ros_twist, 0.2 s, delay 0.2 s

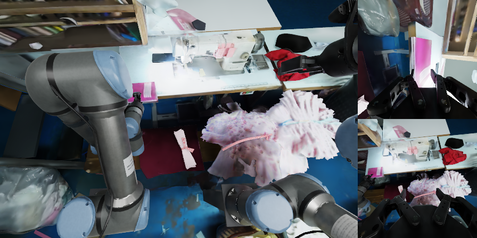R 370 -350 462, 46 1 -89, 0 -100 -1, 87. L 544 188 41, 82 2 -58, 58 2 82, 50. Camera 79 -1 810, 40 -3 -92, -3 -100 2

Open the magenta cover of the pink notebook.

right_twist: {linear: {x: 0.000, y: 0.000, z: 0.000}, angular: {x: 0.00, y: 0.00, z: 0.00}}
right_gripper: {position: 0.087}
left_twist: {linear: {x: 0.017, y: 0.001, z: 0.039}, angular: {x: 0.00, y: 0.00, z: 0.00}}
left_gripper: {position: 0.050}
